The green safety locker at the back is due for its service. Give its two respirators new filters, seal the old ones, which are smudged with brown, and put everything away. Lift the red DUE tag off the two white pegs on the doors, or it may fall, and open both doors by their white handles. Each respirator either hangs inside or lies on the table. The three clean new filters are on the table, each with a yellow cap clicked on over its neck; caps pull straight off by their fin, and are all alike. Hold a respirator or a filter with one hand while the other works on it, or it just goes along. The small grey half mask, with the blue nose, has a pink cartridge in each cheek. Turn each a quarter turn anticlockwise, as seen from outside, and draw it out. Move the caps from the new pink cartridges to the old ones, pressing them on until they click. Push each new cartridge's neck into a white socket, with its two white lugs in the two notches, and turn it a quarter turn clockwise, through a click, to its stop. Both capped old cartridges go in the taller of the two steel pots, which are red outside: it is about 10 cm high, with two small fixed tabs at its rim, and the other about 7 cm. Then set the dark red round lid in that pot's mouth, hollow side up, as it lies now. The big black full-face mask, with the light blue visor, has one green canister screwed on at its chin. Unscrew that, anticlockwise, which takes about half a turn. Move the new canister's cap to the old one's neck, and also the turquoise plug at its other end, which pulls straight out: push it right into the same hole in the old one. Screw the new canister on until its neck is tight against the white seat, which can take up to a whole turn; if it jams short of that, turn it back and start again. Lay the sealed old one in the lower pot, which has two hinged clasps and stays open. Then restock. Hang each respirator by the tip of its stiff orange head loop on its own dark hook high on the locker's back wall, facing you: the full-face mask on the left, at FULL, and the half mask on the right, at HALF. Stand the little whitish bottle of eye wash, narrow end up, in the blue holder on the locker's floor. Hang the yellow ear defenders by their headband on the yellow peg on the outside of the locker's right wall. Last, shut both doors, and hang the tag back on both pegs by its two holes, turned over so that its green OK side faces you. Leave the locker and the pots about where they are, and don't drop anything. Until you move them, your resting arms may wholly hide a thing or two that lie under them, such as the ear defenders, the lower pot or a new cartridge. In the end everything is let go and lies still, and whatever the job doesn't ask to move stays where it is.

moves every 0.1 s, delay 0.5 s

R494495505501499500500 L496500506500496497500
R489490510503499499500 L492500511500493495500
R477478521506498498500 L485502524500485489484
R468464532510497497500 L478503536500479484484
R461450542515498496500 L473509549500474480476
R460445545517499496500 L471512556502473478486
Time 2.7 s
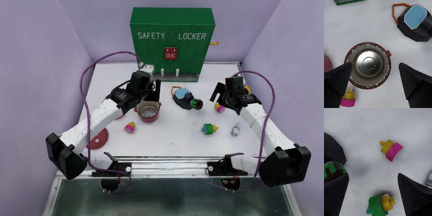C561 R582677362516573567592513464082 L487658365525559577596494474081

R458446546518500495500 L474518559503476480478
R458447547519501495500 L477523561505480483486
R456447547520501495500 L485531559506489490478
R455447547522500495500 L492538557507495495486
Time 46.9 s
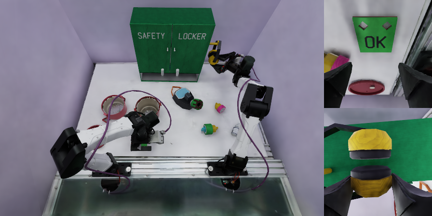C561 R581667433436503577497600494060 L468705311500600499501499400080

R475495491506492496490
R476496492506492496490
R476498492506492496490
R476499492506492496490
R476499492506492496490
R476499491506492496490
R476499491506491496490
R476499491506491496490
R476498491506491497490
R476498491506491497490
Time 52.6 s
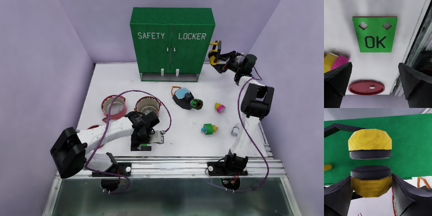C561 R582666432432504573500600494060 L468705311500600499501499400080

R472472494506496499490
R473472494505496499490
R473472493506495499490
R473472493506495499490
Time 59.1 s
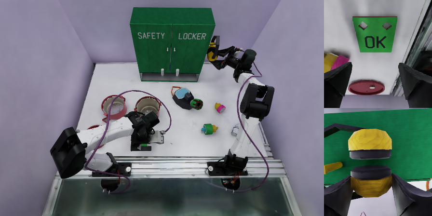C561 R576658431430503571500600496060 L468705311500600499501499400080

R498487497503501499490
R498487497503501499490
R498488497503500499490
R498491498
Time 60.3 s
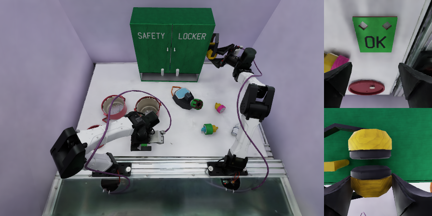C561 R574654430430501572501600500060 L468705311500600499501499400080

R500504500
R500504500
R500504500
R500503500
R501503501
R500502501
R500502500
R500502501
R500502501
R501505500
R501508500
R502515500
R503521500
R503524501
R504525502
R505524502
R505521501
R505517501
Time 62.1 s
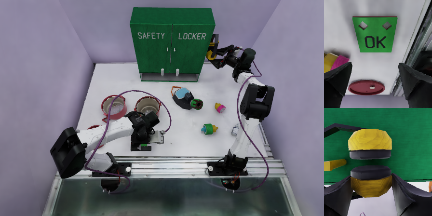C561 R574655430430501572501600499060 L468705311500600499501499400080

R505515501
R505515501
R505516501
R504516501
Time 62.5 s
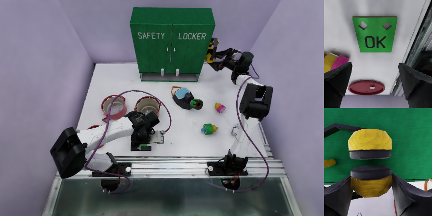C561 R574661430430502572501600498060 L468705311500600499501499400080

R504514501
R504512501
R505510502
R505509502
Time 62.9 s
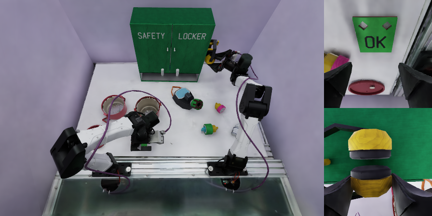C561 R574663430430501572501600499060 L468705311500600499501499400080

R505509502
R504508501
R502504500
R502504500
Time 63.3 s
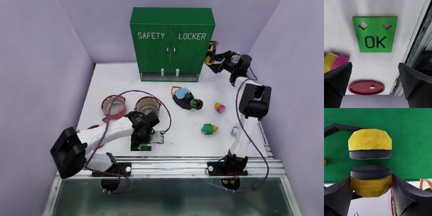C561 R574665430430501572501600499060 L468705311500600499501499400080

R501504499
R501504499
R501504499
R501504499
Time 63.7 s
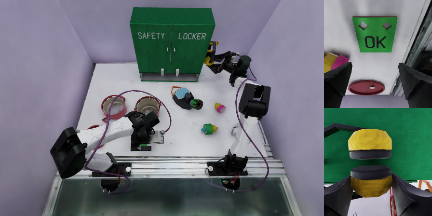C561 R574666430430501572501600500060 L468705311500600499501499400080

R501504499
R501504499
R501504499
R501504499
R501504499
R501503499498500500523
R501503499498500500523
R501503499499500500522
R500502500
R498499501
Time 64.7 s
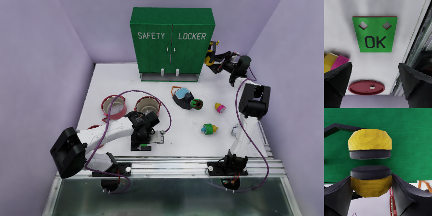C561 R574666430431500572501600501060 L468705311500600499501499400080

R498497501
R498496501
R499493500 L498494508502498497500
R499490498502501500500 L497489515504496494500
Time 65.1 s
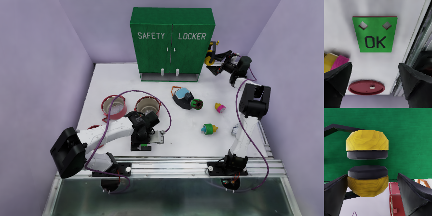C561 R575667430430501571501600500081 L468705311500600499501499400080

R504484494503501499500 L495477531508491488492
R507479489505501499500 L495465545513488481492
R513475482506501499500 L499455558517486474486
R519474477506500498500 L503451564520487471491
R524477473506500498500 L510453568521488469487
R525480471506499498500 L516455571522488468492
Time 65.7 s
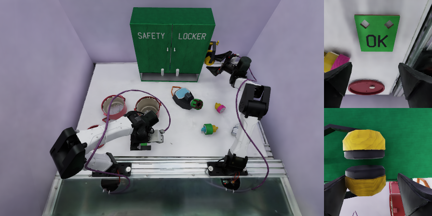C561 R575668430430502571501600498082 L467704312501600499503499400079

R516483469508500494500 L522457574523487467487
R504481468512500489500 L527456578525487466491
R483478467519500480490 L532458581526485465488
R468477467524500473490 L536459583527484464493
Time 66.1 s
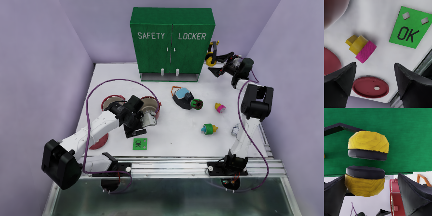C561 R578667426431502572501600498082 L463693328519597515524510404064

R459481470527502467485 L541459585527483463495
R452488475527504465492 L543461584527482463500
R451494481527506463487 L545466582526481463500
R456499485527509463492 L546467581527481463500
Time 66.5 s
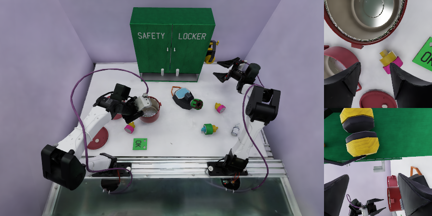C561 R584670417433505574504600497081 L465685347538585536543518412050

R460500491527510463487 L548466580528480464500
R461499494527511463492 L548463580529479464500
R462497499528512463489 L543462573528480467500
R462496501528512463493 L538458566527481469500
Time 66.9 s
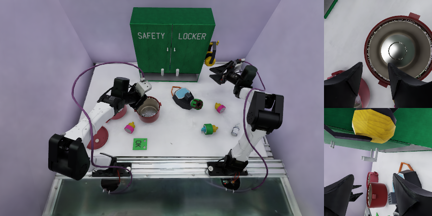C561 R571667406433508574531593518064 L474680368551564558563518425044

R463495505528513463495 L527450553526485474500
R464491509529513463500 L518443542524488478500
R467487512529513465500 L508445527520492484500
R469486514529513468500 L503451519516494488500
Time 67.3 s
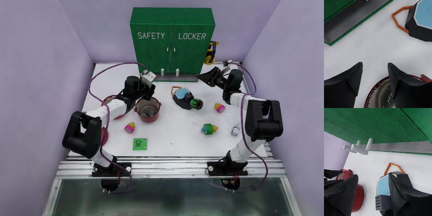C561 R554671400438513578560572535050 L488683388553541574579509439044

R478487516525512474500 L502460514513496491500
R485488518521511480500 L503466511511498492500
R496480518516510489500 L503469509510498493500
R501470517514508496500 L504470509509499494500
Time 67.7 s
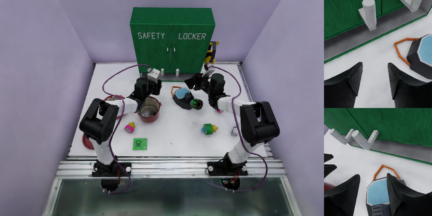C561 R538675398446517583581538545045 L497683400548523585587502450044

R501466515512506500500 L503474508508499495500
R499467512511504502500 L502480505506499496500
R497470510509503503500 L501490502504500498500
R496471509509502504500 L500497500
